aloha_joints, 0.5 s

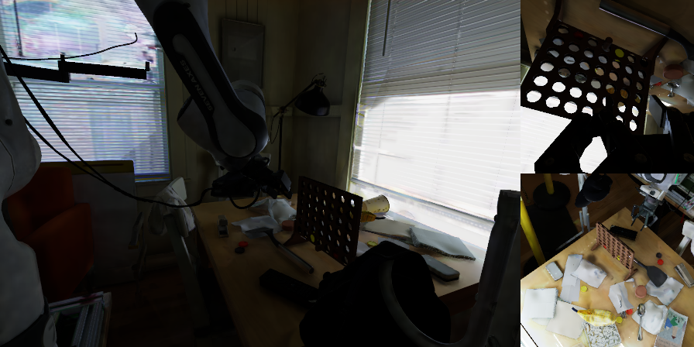R joints -3 1 22 -139 -130 168 119, 530 208 224, 75 10 -65, -33 91 -24, 50. Camera 182 -374 431, 43 88 -22, 90 -43 2
[-0.055, 0.022, 0.382, -2.420, -2.268, 2.924, 2.083, 0.57]

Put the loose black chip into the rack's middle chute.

[-0.033, 0.100, 0.385, -2.424, -1.601, 3.001, 1.382, 0.57]
